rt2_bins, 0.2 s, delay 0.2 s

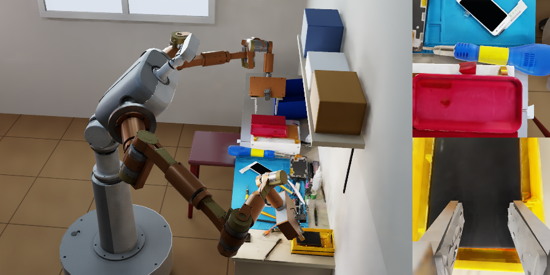R 818 -340 64, 56 2 -83, 4 -100 0, 24. L 681 239 223, 1 -44 -90, -100 -2 0, 79. Base. Camera 604 -1596 1325, -8 82 -56, 99 10 0

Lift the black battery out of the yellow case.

0 129 129 128 128 127 128 43 128 128 128 128 128 128 19 128 128 128
